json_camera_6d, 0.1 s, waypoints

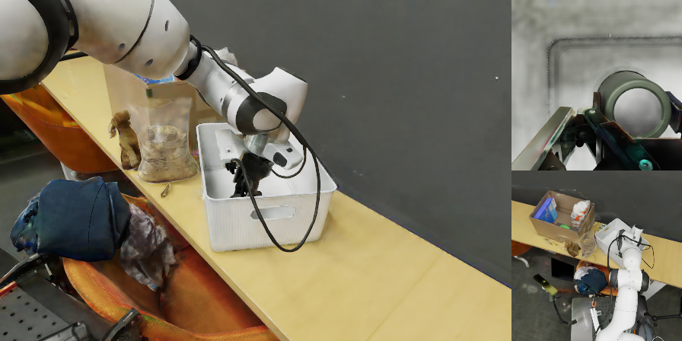R -44 93 780, -34 82 46, -20 -54 82, 60. Camera 549, 5 -84 -54
{"arm": {"position": [-0.044, 0.093, 0.780], "rotation": [-0.919, -0.185, -0.347, -0.199, -0.542, 0.817], "gripper": 0.060}}

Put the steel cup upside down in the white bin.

{"arm": {"position": [-0.043, 0.097, 0.785], "rotation": [-0.924, -0.183, -0.335, -0.192, -0.535, 0.823], "gripper": 0.020}}
